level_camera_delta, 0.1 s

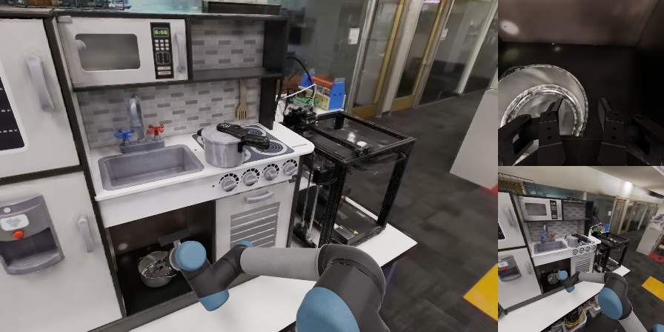R -233 788 731, -37 71 60, 85 0 52, 40. Camera 920, 2 48 88, 100 -4 0

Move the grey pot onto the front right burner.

R504466491500500500501
